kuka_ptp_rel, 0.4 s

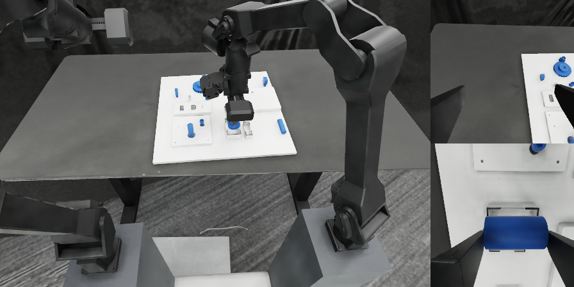R joints 31 113 90 -66 -1 -59, 318 -52 79, 0 3 -100, 100 0 0, 55. L joints -1 71 73 -43 0 0, 357 245 276, 75 -1 -66, -1 -100 0, 86. Camera -171 32 533, 65 -4 -76, -8 -100 -1

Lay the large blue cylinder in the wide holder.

R: PTP_REL {A1 -0.21, A2 -0.19, A3 -1.17, A4 1.13, A5 0.08, A6 -0.09}
R: GRIP(47.6)
